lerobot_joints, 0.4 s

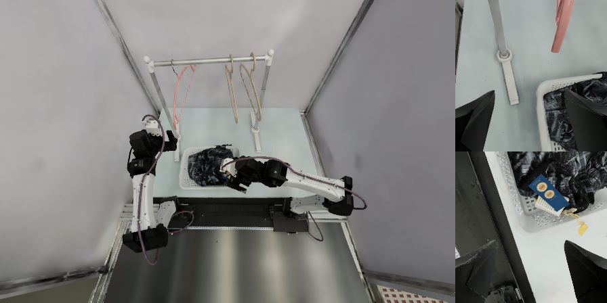R joints 72 70 72 -53 7 -7, 115 -25 224, 30 55 -78, 95 -28 17, 80. L joints 12 49 57 -31 16 4, 290 322 288, 92 -10 -38, -8 -99 7, 86. Camera -168 16 950, 51 1 -86, 1 -100 -1
{"right_j1.pos": 72.4, "right_j2.pos": 69.9, "right_j3.pos": 71.6, "right_j4.pos": -52.6, "right_j5.pos": 6.8, "right_j6.pos": -7.4, "right_grip.pos": 92, "left_j1.pos": 12.1, "left_j2.pos": 49.3, "left_j3.pos": 57.3, "left_j4.pos": -31.4, "left_j5.pos": 16.4, "left_j6.pos": 4.1, "left_grip.pos": 99}

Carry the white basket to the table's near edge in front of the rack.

{"right_j1.pos": 70.2, "right_j2.pos": 67.1, "right_j3.pos": 71.6, "right_j4.pos": -59.3, "right_j5.pos": 5.8, "right_j6.pos": -3.3, "right_grip.pos": 100, "left_j1.pos": 12.1, "left_j2.pos": 49.3, "left_j3.pos": 57.3, "left_j4.pos": -31.4, "left_j5.pos": 16.4, "left_j6.pos": 4.1, "left_grip.pos": 100}
